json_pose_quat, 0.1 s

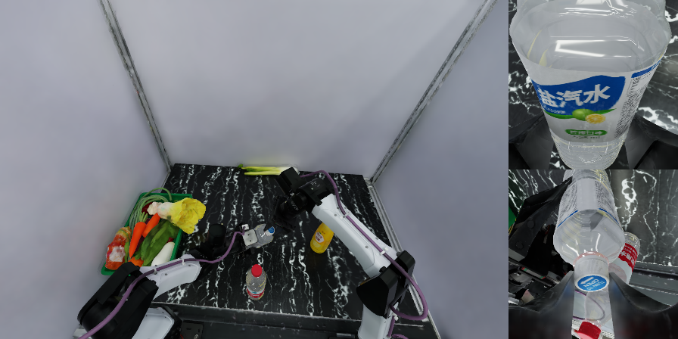R 288 0 219, 14 39 -91, -22 -88 -41, 29. L 300 61 107, 48 -82 -32, -87 -39 -30, 56. Camera -64 42 868, 70 4 -72, 7 -100 1
{"right": {"position": [0.288, 0.000, 0.219], "rotation": [0.207, -0.970, 0.123, -0.044], "gripper": 0.029}, "left": {"position": [0.300, 0.061, 0.107], "rotation": [0.206, 0.631, -0.510, 0.547], "gripper": 0.056}}

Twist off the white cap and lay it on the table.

{"right": {"position": [0.288, 0.001, 0.217], "rotation": [0.194, -0.977, -0.031, -0.079], "gripper": 0.000}, "left": {"position": [0.301, 0.061, 0.108], "rotation": [0.204, 0.629, -0.510, 0.549], "gripper": 0.016}}
